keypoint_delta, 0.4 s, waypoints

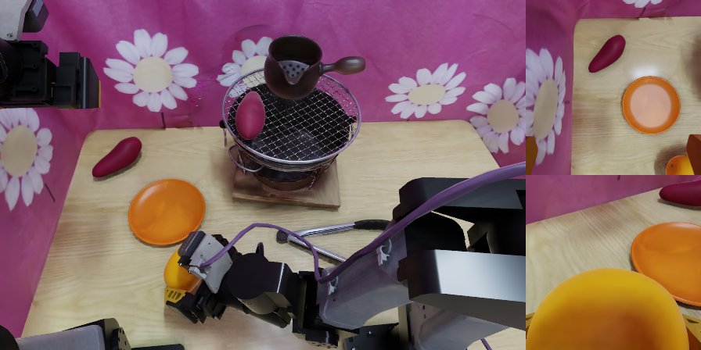R -99 521 178, -85 37 39, 42 2 91, 72. L -258 274 304, -6 87 48, 100 1 10, 93. Camera 585, 4 81 59, 100 -6 0

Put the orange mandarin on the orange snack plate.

R510523499508516504504513495 L500500500
